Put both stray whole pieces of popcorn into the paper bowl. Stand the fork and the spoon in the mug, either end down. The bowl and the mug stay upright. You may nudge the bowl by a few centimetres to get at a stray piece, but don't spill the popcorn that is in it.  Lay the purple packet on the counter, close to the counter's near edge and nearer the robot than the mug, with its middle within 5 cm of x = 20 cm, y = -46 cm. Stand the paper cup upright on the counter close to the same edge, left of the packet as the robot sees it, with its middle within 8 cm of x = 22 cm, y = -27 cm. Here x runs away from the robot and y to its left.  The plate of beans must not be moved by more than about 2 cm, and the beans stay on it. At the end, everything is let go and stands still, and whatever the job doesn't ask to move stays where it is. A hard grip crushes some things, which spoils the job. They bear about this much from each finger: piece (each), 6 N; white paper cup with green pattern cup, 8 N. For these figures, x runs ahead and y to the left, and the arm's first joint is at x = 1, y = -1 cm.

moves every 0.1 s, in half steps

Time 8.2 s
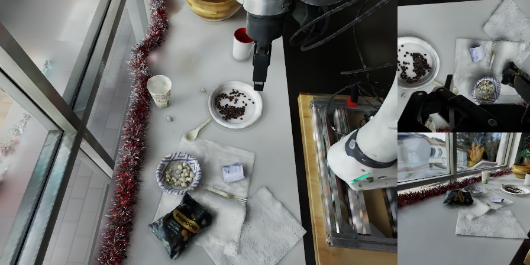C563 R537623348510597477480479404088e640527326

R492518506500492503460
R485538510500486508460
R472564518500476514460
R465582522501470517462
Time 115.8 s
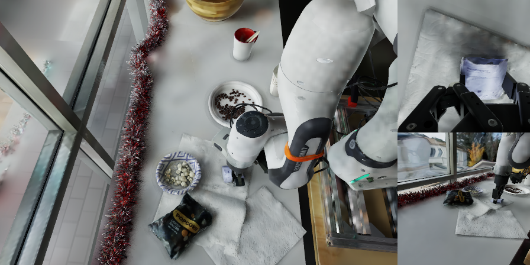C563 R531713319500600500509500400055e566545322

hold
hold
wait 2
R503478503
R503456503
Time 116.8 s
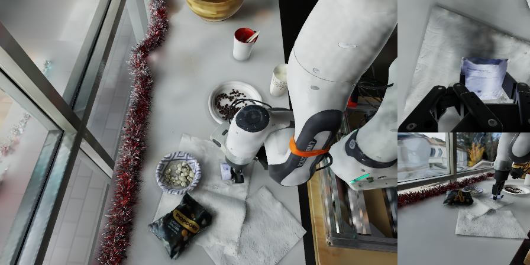C563 R529706320499600500510500400055e572540322

R516458498
R517472499
R516480498
R513482498
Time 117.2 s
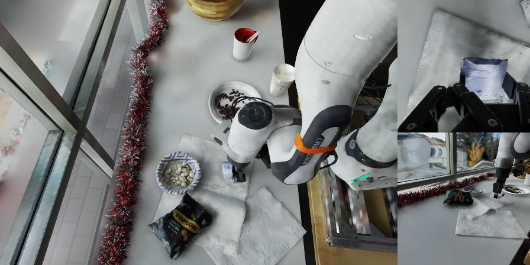C563 R530704320499600500510500400055e575538322

R510482498
R504484498
R503490497
R501496499
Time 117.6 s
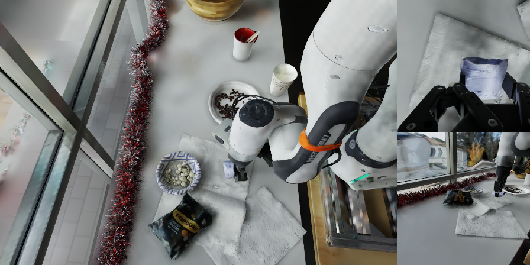C563 R531701320500600500510500400055e578536322

hold
R500504500
R497506500
R497504500
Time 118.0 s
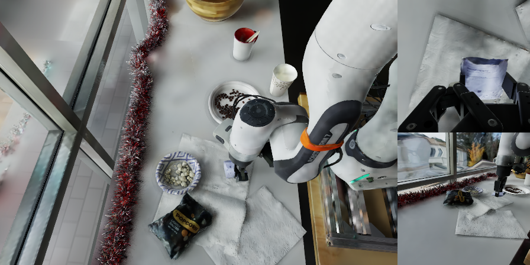C563 R531701320500600500510500400055e578536323

R497504500
R497504500
R497504500
R497504500
R497504500
R497504500
R497504500
R497504500
R496504499
R496504499
R496502499
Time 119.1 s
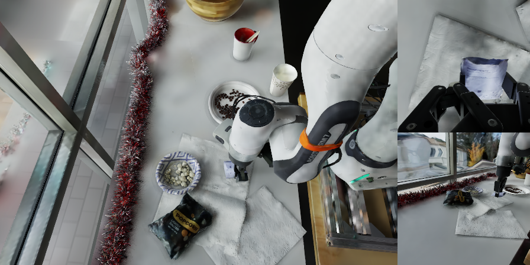C563 R531701320500600500510500400055e578536323

hold
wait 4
R503468508
R508438518
R514396538
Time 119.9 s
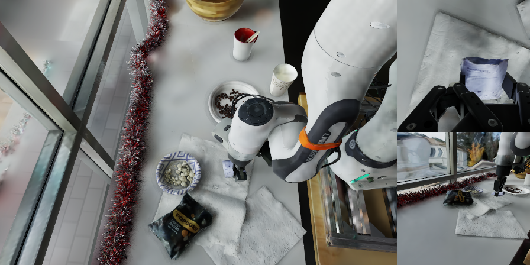C563 R530700321500600500510500400055e581535323

R527360553
R543346577
R546376559
R557386570
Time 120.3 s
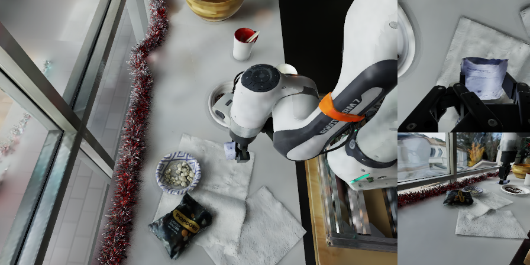C563 R531682330500600500510500400055e600527326

R562416572
R563436582
R562448589
R552464568
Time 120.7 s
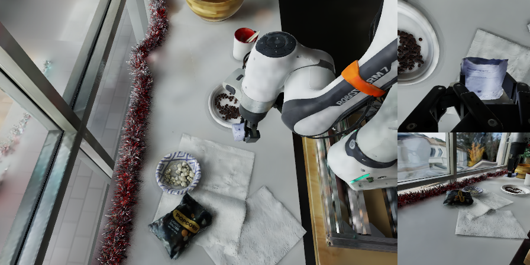C563 R537674342499600500509500400055e615525327

R550474569
R550482569
R553488580
R547490566
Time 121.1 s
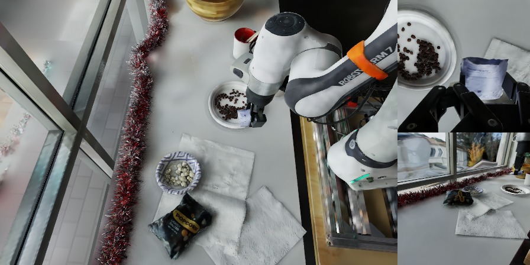C563 R541672353499600500509500400055e620524328

R547492569
R547492572
R551492581
R543492565
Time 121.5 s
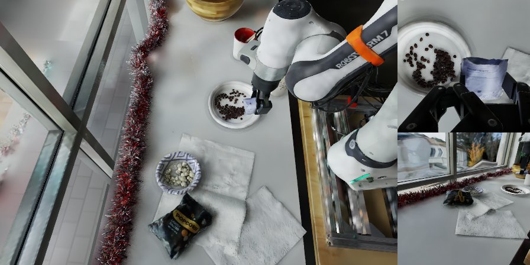C563 R546672363499600500509500400055e621525329

R540490568
R539490572
R541490585
R535492571
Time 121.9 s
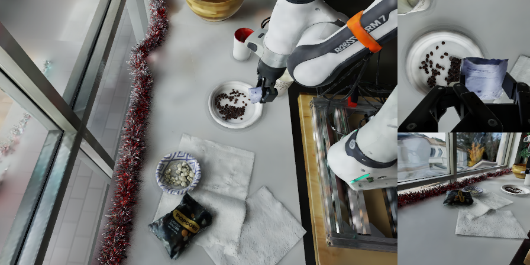C563 R551671375498600500509500400055e622525330

R536494575
R538498580
R542500589500498494500
R538502574500498494500
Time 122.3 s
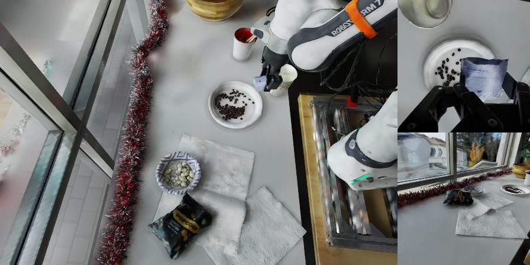C563 R555671386497600500509500400055e622525332

R538502577500498494500
R538502580498498493500
R541502588498498493500
R535500574
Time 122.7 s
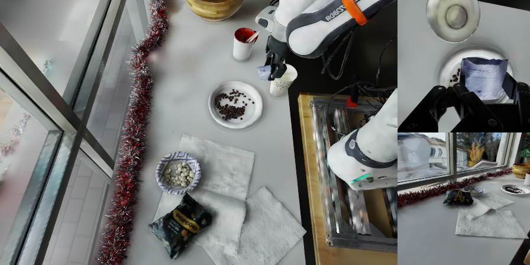C563 R560671397499600501510501400055e619525335

R533502575
R535502577
R538502585
R532502571
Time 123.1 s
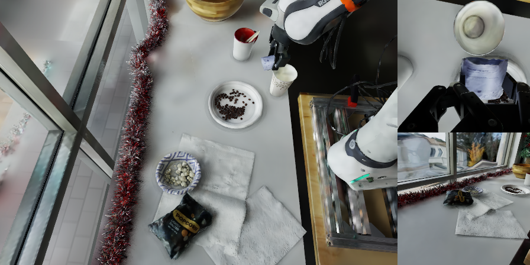C563 R565671408499600501510501401055e615526339

R533510575
R533516575
R536522584
R532518571
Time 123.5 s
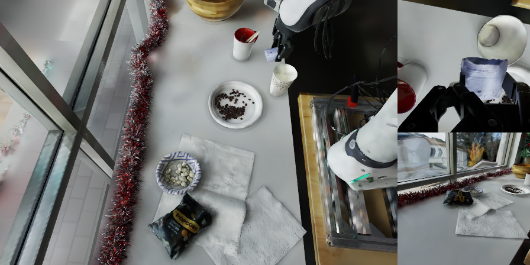C563 R569672419499600501510501400055e609527343

R530532570
R529546568
R529558574
R525550564
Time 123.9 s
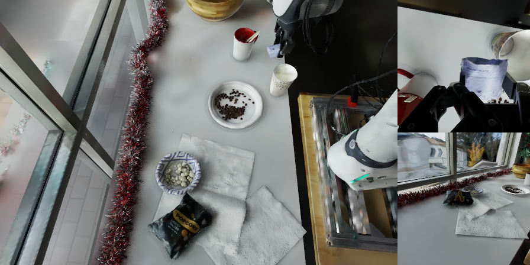C563 R573677428499600499510499400055e600531348

R519564556
R513576548
R510588545
R510574536
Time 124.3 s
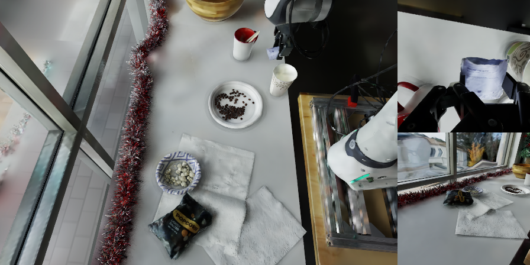C563 R576687433500600499510499400055e591537356

R508578535
R505578535
R504578534
R504562528
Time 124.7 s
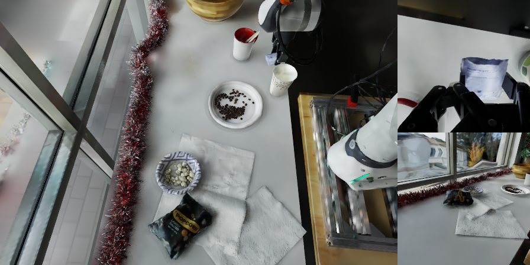C563 R577699436501600499510499401055e585544364

R502556524
R499546521
R496540519
R498528517
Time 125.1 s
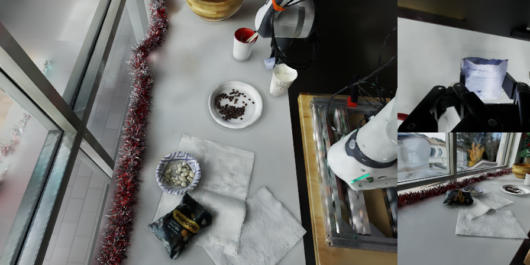C563 R578706438501600499510499401055e582550369

R498524514
R496520513
R496520513
R498520511
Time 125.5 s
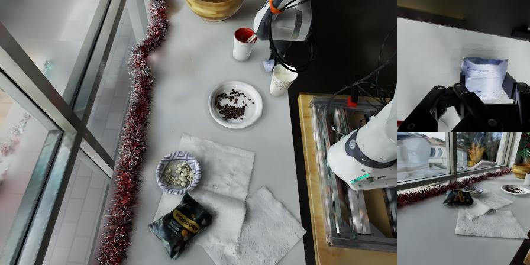C563 R578709438501600499510499401055e582552372

R498520511
R498520511
R498514511
R496508510
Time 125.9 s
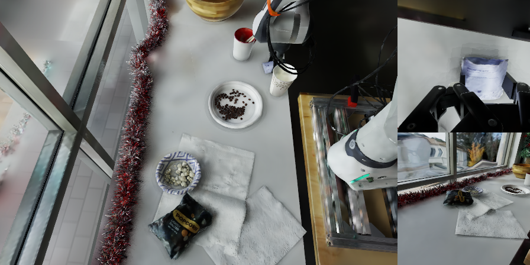C563 R578712439501600499510498401055e581554373

R497502509
R497498509
R497498509
R497498509503502503523
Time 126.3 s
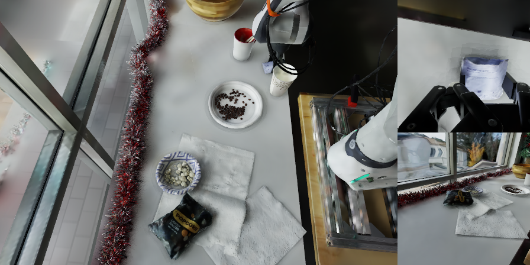C563 R578713439501600499510499401056e581555374

R497498506503502503523
R499498504501502501520
R499498501500500500511
hold
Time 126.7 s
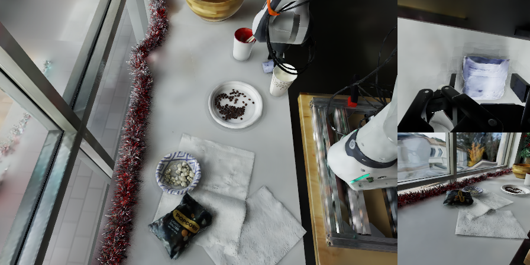C563 R577712440500600500509500400078e581555374

hold
hold
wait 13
R503468500
R503438500
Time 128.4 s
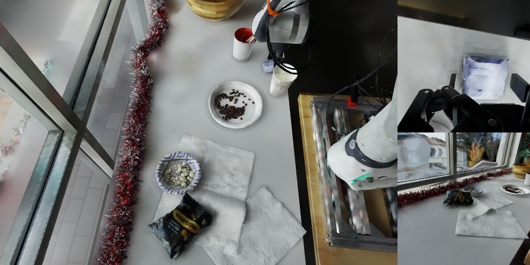C563 R578712440501600500511499401078e581554373

R500396500
R497362494
R495356485500504506500
R495362476500506506500
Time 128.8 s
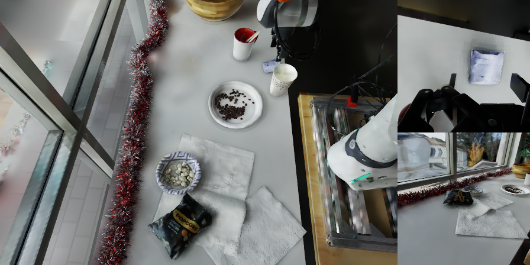C563 R578696443502600500512500401078e584546366

R496406472499506504500
R499446472499504504500
R501478476
R502496480
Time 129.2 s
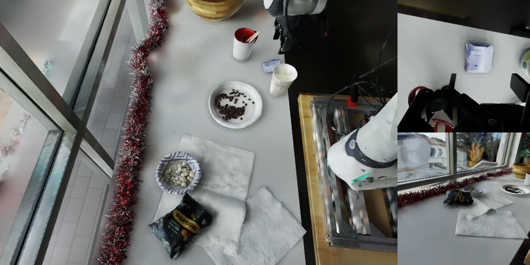C563 R577687441500600499511499401078e590539360

R502500486
R501498490
R498496493
R498494496
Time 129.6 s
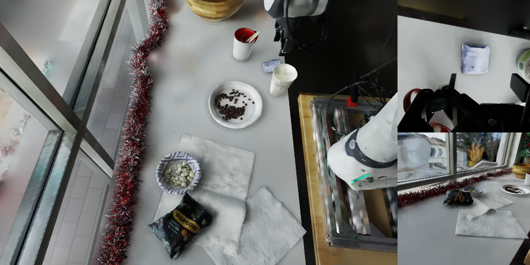C563 R578687440501600499510499401078e590539360

R499494499
R499494501
R500496503
hold
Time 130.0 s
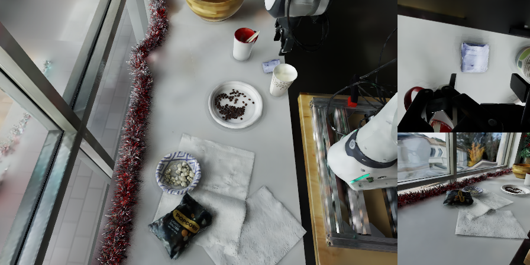C563 R577686440500600499510499400078e591539359

hold
hold
hold
hold
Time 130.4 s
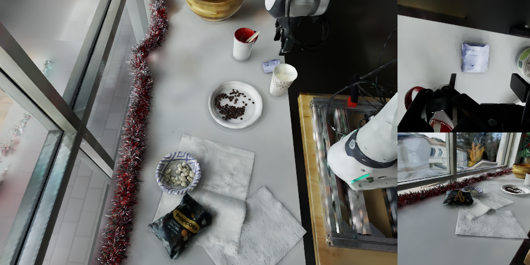C563 R577686440500600500510500400078e591538359

hold
hold
hold
hold
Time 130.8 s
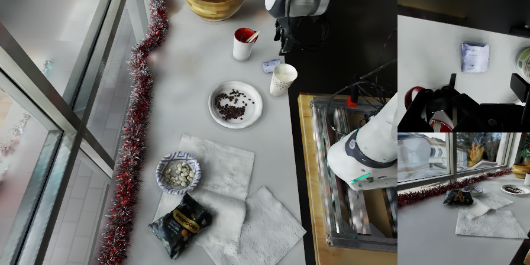C563 R577686440500600500510500400078e591538359

hold
hold
hold
hold
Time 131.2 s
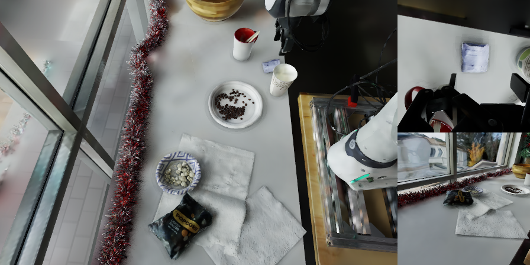C563 R577686440500600500510500400078e591538359

hold
hold
hold
hold
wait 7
done
